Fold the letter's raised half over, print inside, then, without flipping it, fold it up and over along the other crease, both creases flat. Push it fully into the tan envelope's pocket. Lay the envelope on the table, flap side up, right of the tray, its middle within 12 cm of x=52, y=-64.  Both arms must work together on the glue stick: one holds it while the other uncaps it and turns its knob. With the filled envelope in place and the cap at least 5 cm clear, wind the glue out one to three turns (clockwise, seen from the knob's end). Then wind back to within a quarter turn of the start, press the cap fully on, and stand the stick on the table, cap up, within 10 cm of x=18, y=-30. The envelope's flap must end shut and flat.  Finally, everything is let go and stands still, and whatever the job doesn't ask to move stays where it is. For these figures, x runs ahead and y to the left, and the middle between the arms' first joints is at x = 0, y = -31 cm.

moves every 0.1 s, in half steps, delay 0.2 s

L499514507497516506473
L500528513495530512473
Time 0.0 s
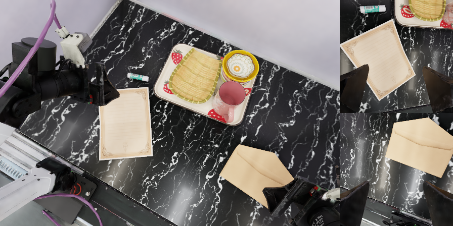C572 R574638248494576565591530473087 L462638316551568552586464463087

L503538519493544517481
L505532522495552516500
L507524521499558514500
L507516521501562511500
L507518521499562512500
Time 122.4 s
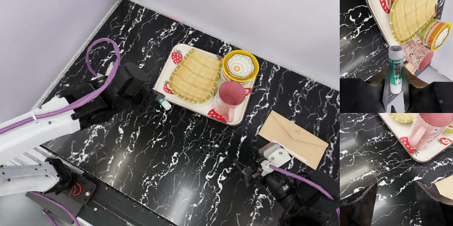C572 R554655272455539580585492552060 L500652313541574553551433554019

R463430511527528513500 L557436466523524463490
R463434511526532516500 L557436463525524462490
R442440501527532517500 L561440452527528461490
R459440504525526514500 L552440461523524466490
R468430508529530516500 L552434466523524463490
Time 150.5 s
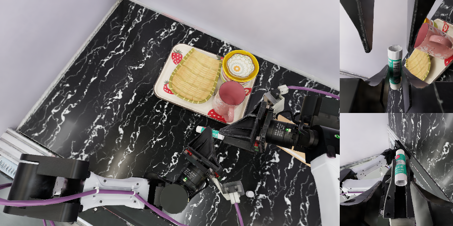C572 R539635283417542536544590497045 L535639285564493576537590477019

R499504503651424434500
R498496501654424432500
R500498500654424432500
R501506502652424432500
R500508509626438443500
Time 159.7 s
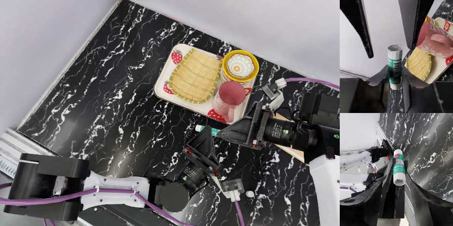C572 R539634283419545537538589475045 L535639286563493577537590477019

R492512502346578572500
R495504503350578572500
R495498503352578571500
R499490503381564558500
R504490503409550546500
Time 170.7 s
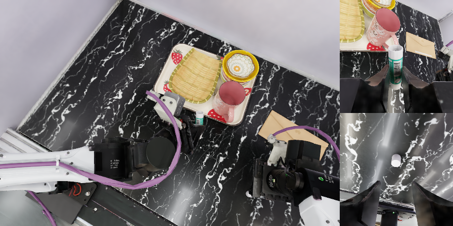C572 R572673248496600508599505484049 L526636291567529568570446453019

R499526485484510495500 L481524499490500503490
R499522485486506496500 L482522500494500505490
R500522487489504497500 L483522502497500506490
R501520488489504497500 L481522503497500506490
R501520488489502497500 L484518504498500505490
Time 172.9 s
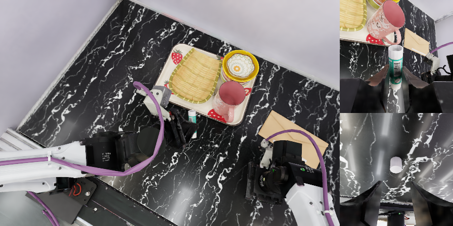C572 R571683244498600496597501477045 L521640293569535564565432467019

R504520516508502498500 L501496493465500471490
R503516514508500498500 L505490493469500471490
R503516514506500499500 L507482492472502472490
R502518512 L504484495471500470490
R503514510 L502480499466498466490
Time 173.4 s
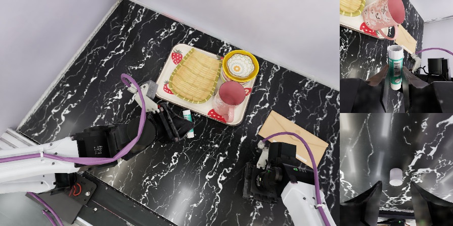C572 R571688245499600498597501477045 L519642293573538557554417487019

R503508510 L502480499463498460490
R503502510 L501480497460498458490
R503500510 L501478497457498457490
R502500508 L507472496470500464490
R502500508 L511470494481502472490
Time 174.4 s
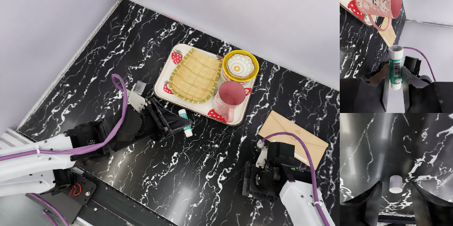C572 R572690246499600500597501477045 L518642293579536550533407515019

L503486501502500495490
L503492501
L501496502
hold
hold
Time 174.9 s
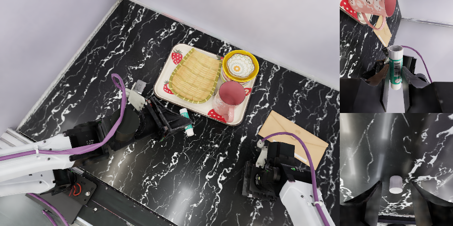C572 R572690246499600500597501477045 L518639293581533549530406514019

hold
R500498500502500499460
R500498500502500499460
R500498500502500499468
R500498500500500500482
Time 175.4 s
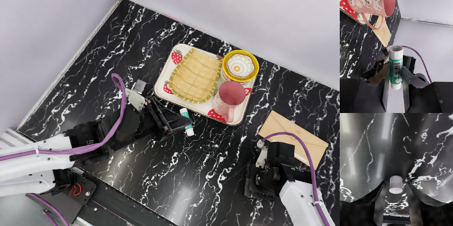C572 R572690246499600500597501477019 L518639293581533549530406514019

R500498500500500500482
R500498500500500500482
R500468500
R500438500
R494414505506500499490
R489398513515498499490
R471404518531494499490
R454420520539492502490
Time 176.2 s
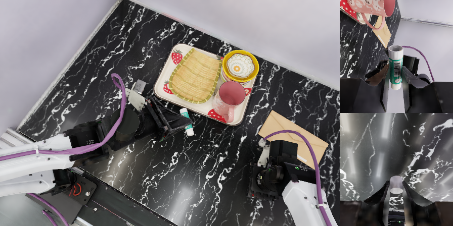C572 R572683247500600502598501478018 L518639293581533549530406514019

R442432524547490503490
R435446523550490505490
R436452529553490506490
R436452538556490507490
R438448546559490505490
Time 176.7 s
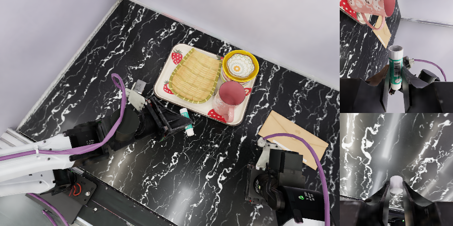C572 R562670249500596528599504487018 L518639293581533549530406514019

R438446550560490507490
R438444550562490506490
R439440552563490508490
R439438552565490507490
R443434555566492506490
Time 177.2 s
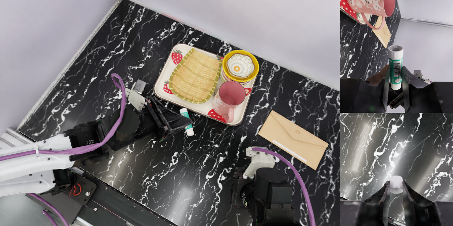C572 R549661253493580559600509500018 L518639293581533549530406514019

R446430556565494504490
R447426557567494503490
R447422557568494505490
R448420557571496506490
R449414554572496507490
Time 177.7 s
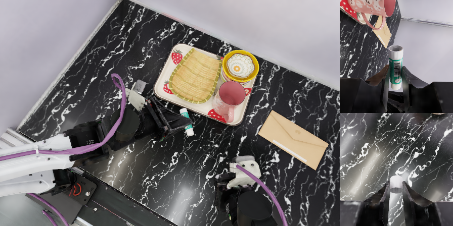C572 R538654258485560578599508513018 L518639293580533549530406515019

R449408554572496507490
R449402554574496508490
R450398551576496507490
R457408552568496505490
R466416552559498505490
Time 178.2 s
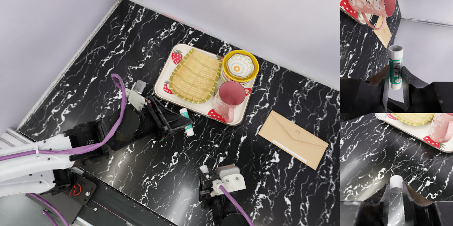C572 R527647263477531592597505523019 L518639293580533549530406515019

R482428543546502505490
R489438540534504505490
R494450537525504505490
R496460536520504503490
R498460530517502502490
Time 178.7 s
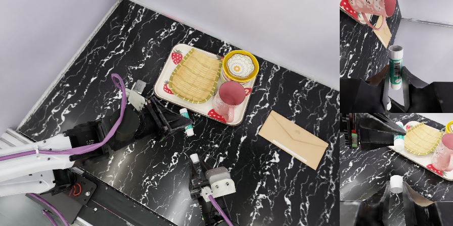C572 R521642270474514596597502526019 L518639293580533549530406515019

R500452530518502504490
R498444530521502505490
R495444534521502505490
R494444537518502504490
R494442535518502504490
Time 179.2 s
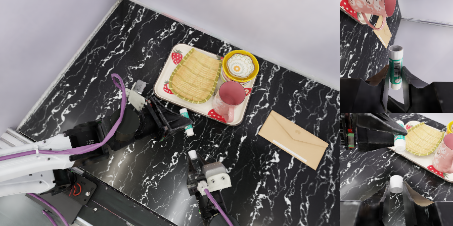C572 R521644272475515596597501526019 L518639293580533549530406514019

R495440530519500506490
R499444523519500506490
R499448519518500504490
R498450517518500504490
R498450517518500504490
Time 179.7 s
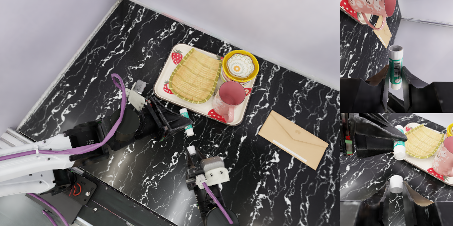C572 R521643275475514596597501525019 L518639293580533549530406514019

R498452517518500504490
R499456514515500503490
R498464510513500502490
R498480505507500501490
R499494503
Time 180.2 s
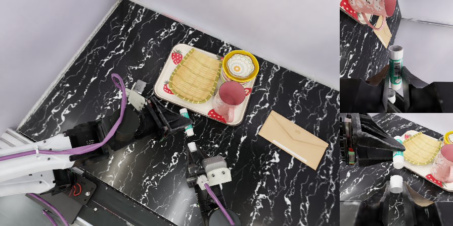C572 R520637277476507597597501524019 L518639293580533549530406514019

hold
R500506500
R499506498
R499504498
R499504498
R502504499
R502504499
R502504499
R499504498
R500504504
R501504511496498500490
R503506514
R502506517495496498490
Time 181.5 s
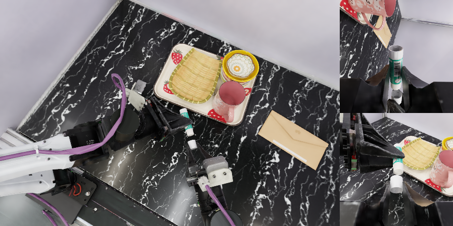C572 R520636278475505597597501525019 L518639293580533549530406514019

R498508510495496498490
R496508505
R496506500
R497504499
R497504499
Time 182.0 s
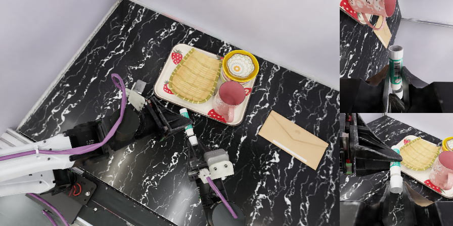C572 R521636280475507596597500525019 L518639293580533549530406514019

hold
hold
hold
hold
L503500494
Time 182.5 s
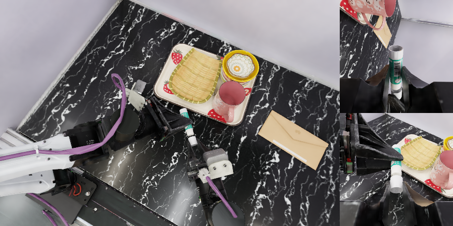C572 R521637280474508596597500526019 L518639293580533549530406514019

L504498486
L505498484
L506498481
L502498490
L501496493
L500496491
L502496487
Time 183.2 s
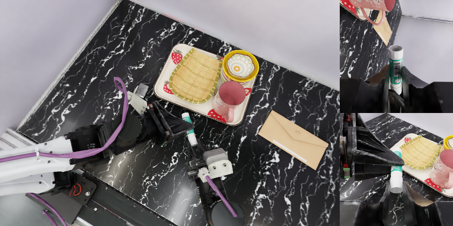C572 R521637280474509596597500526019 L520639290581533548531406513019

L502496483
L502496483
L501496486
L501496486
L503496485496504497490
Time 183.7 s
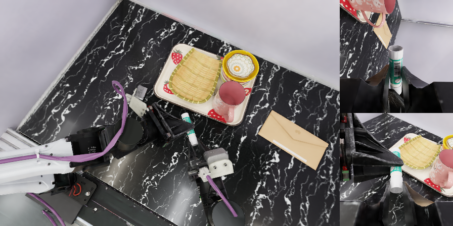C572 R521637280475509596597500525019 L520639290579533552531406514019

L503496485496504497490
L503496485496504497490
L501496486
L501496486497506499490
L501496486497506499490
L502496487499506498490
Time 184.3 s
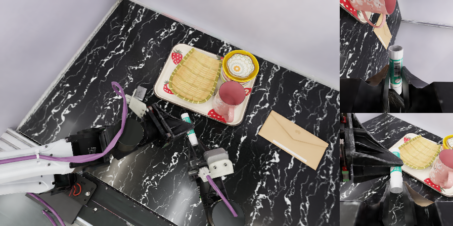C572 R521637280474509596597500526019 L519640290578533552530406515019

L505496488499506498490
L504496491
L503496494
L503496494
L503496494
L503496494
L503498494
L503496494
L503496494
L503498494
L503498494
L503496494
R500496504503502501490 L512494467496518497490
R500492509 L521492437493532495490
R498490517505502502490 L526490412490542494490
R497486524505500502490 L530486389486554491490
R494486532506502503490 L531484382486558491490
R493484538506500503490 L531484375486560491490
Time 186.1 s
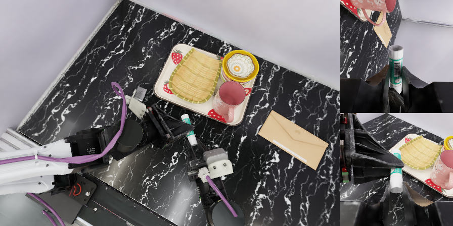C572 R520637280474508596596500526019 L519639289579534551531406515019

R490482532506500503490 L531482375485560490490
R493480529506500503490 L534480371487560489490
R497480515506500503490 L530480394489550488490
R498482510505500502490 L528482415490540489490
R500484504 L525484431493532490490
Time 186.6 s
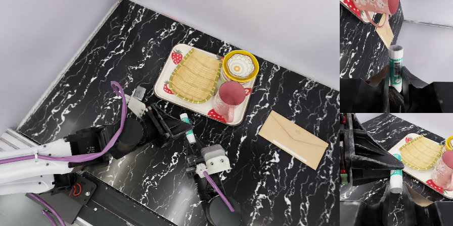C572 R520638281474509596596500526019 L519640290578535552532406515019

R500484504 L525484431493532490490
R501486502 L522486443494526492490
R504488498 L518488452496522493490
R503488496 L515488460496518493490
R504490495 L514490466497514495490
R506494495 L512494471495512496490
R505498493500500500490 L508500477496508497490
R505502493 L507502483496506497490
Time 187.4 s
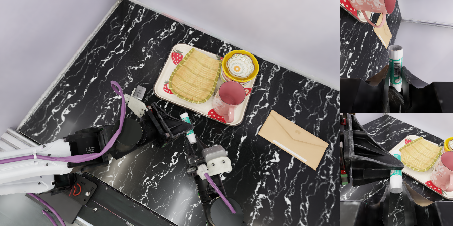C572 R520637281474508596597501526019 L519639290579533552530406514019

R504504491 L504504491497502499490
R504504491 L503504494
R503506494 L503506494
R503506494 L503506492
R503508494 L501508493
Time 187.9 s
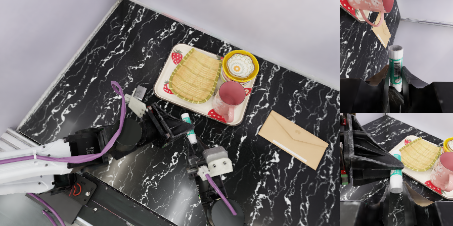C572 R520636281474507596597501526019 L519638289579532551530405513019

R503508494 L502508495
R503508494 L502508495
R502508495 L502508495
R501508497 L501508497
R499508498 L499508498
R499508498 L500508500
R499508498 L500508500
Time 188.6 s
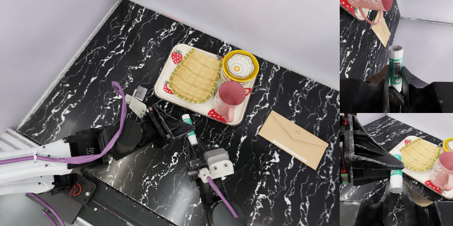C572 R521636280474507596597501526019 L520638289580532551530405513019

R499508498 L500508500
R500508500 L500508500
R499506498 L500506500
R500504500 L498506501
R497504499 L498504501
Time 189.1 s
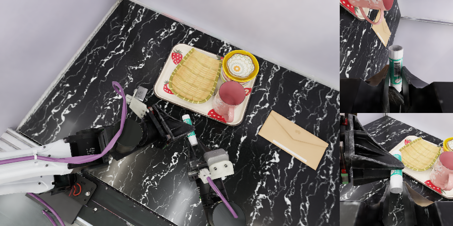C572 R521636280474507596597501526019 L520638289580533550530406514019

R497504499 L498504501
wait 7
L498502501500500500540
L498502501500500500540
L499500503503498501538
L489500535506484503505
L488500545508478503500
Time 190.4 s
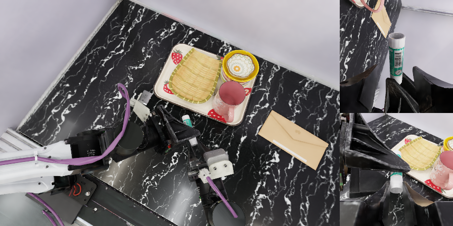C572 R521637280474507596597501526019 L522639282585534540530406515059

L487500543508480503500
L487500541508480503500
L489500535508482503500
L477494517506488503500
L465488498505492502500
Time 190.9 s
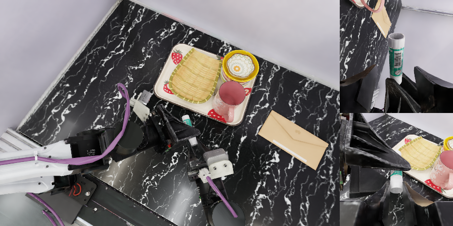C572 R521637280474508596597501526019 L521639285583534545530406515060

L451482485
L442480476
L442484497500492504500
L443494516497486508500
R498506496489498497490 L446504544497478511500
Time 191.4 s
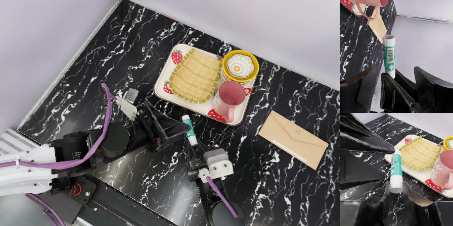C572 R521637280474508596597501526019 L513632286581528551525404514060

R495514491477498492490 L447508566495472512500
R494518489472496490490 L454504567496474509500
R493508488469496489490 L456492566497474506500
R492506484467496488490 L457478568496474502500
R491508482468496490490 L461468563497476499500
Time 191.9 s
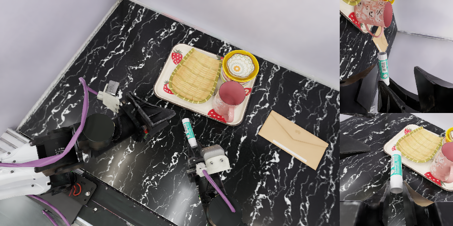C572 R521641279474520595596499526019 L504634297571533562527406519060

R489512479467494488490 L461460568499476498500
R486520473462494488490 L461460568499476498500
R484522474462492488490 L465466562499478498500
R483528473457492487490 L479476538497486499500
R484534470451492485490 L494486514
